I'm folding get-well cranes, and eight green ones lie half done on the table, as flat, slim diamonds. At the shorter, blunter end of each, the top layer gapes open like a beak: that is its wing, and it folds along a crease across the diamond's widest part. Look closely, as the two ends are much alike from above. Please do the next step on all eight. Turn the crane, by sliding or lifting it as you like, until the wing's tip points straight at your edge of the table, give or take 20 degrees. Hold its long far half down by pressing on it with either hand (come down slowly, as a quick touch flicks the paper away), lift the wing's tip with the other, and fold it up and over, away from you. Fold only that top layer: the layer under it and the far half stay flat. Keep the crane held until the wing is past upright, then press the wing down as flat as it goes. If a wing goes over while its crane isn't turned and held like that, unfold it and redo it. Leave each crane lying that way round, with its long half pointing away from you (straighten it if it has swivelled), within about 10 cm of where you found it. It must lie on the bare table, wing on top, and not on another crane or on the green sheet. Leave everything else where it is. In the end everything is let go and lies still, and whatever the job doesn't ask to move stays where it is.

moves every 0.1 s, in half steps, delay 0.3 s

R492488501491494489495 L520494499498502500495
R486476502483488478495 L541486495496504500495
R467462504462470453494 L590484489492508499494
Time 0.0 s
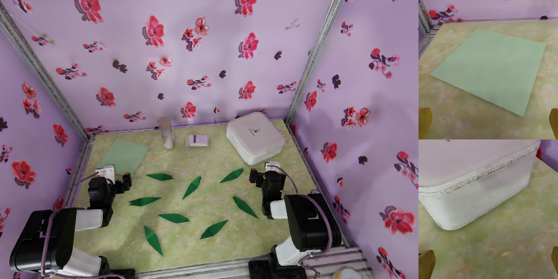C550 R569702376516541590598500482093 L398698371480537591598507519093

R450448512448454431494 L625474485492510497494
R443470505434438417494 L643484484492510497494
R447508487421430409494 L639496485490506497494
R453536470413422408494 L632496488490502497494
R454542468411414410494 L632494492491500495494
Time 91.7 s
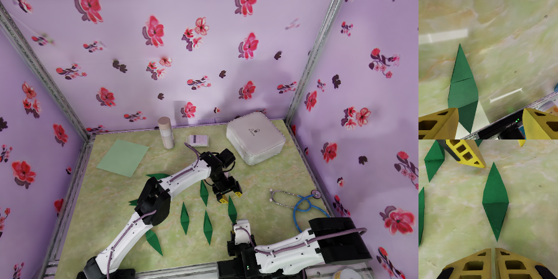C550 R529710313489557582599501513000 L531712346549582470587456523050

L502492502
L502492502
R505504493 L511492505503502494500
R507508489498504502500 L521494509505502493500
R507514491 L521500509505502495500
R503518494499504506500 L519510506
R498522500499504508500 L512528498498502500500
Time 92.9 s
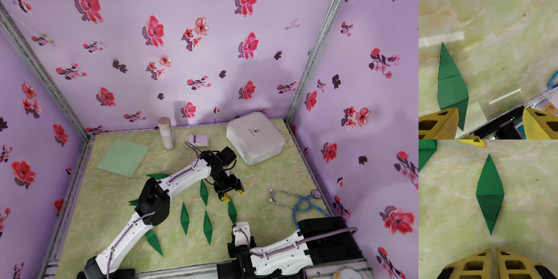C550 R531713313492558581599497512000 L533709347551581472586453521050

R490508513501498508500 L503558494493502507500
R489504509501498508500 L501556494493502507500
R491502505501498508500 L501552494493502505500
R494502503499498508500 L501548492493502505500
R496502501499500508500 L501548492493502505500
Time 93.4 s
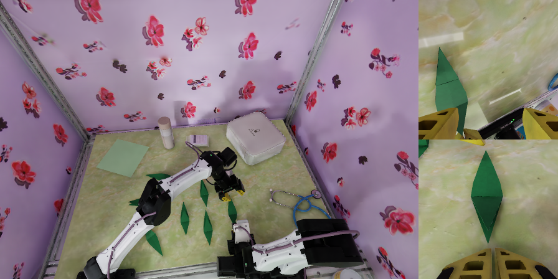C550 R531716316493558581599496511000 L534710348552581472586453521050

R498504502499500508500 L501548492493502505500
R498504500501500508500 L501548492493502505500
R500504500501500508500 L501544494493502505500
R498500500499500506500 L500530496
R496498500 L502508498
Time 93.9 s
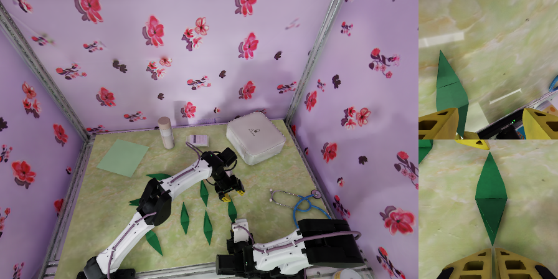C550 R531716316491558581599497512000 L534712348551581472586454521050

L502492498
L502492498
L502494498
L500496498
hold
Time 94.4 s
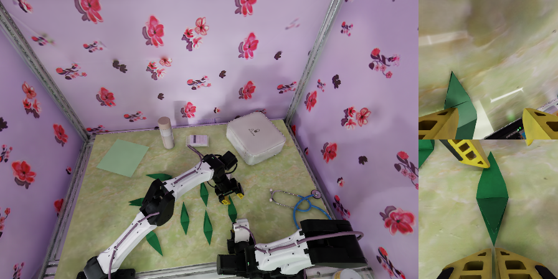C550 R530716316489557581599501512000 L534717347549582470587456522050

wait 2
L498504498
L498506498
L498508498
L498508498
L496508498
L496508498
L496508498
L496508498
L496508498
L496508498
L498504500
L500502500
hold
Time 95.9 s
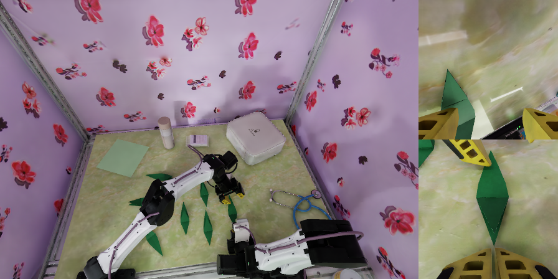C550 R530716316489558581599501512000 L534717347549582470587455522050

hold
L500502500
L500506500
L500504502
L500506502
L500506502
L500506502
L500504502
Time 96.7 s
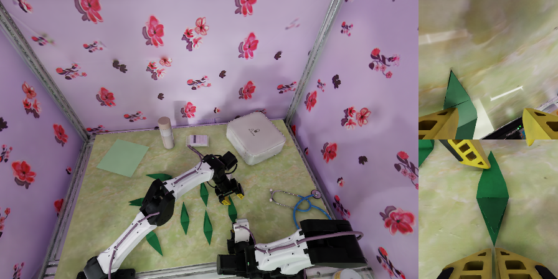C550 R530717316490558581599500512000 L534718347549581469587456522050

L500506502
L500506502
L500504502
R499500508
R498502514 L500502500
R496500520
R489498521501498506500
R489492521503496506500
R489486521503496506500
R487480525503496506500
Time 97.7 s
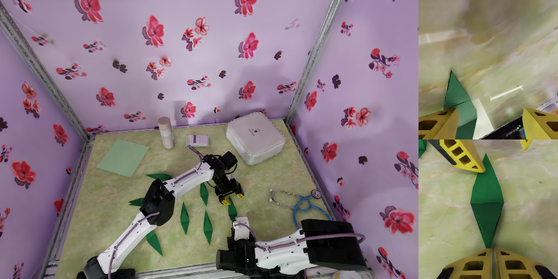C550 R531716319493558581599497510000 L534718347550581469587455522050

R486478529503496506500
R486478534505494507500
R481478540505492507500
R476484545507492507500
R474492549509492507500
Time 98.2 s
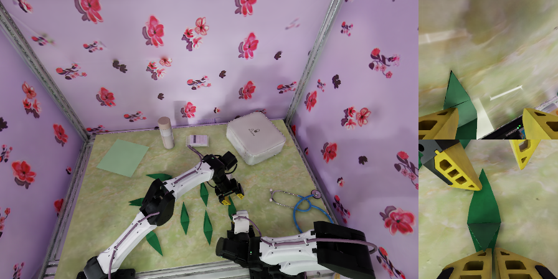C550 R532714324495557582600497509000 L534718347550581469587455522050

R472502545509490507500
R473506539507490509500
R470504530508490513500
R471504525508490517500
R474502517508492517500
